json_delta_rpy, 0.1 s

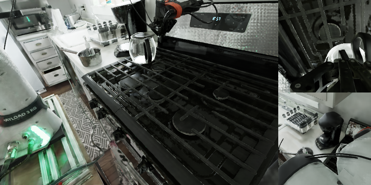R 586 -42 170, 12 31 -94, -97 24 -5, 0. Camera 128 -504 367, 43 67 -60, 78 -61 -12

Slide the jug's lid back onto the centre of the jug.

{"arm": {"position": {"x": 0.7, "y": 5.9, "z": 1.4}, "rotation": {"roll": -2.6, "pitch": 0.7, "yaw": 2.1}}}
